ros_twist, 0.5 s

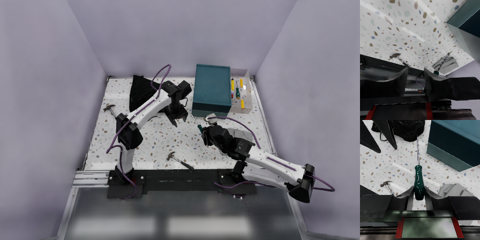R 192 -126 160, 74 38 -55, 43 -90 -3, 29. L 259 11 177, 5 -5 -100, 53 -84 7, 45. Camera -173 12 964, 49 0 -87, -1 -100 0

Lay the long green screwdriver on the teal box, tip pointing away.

right_twist: {linear: {x: 0.032, y: -0.061, z: 0.088}, angular: {x: -0.02, y: 0.04, z: -0.24}}
right_gripper: {position: 0.000}
left_twist: {linear: {x: 0.042, y: 0.109, z: -0.021}, angular: {x: 0.01, y: -0.01, z: 0.03}}
left_gripper: {position: 0.045}
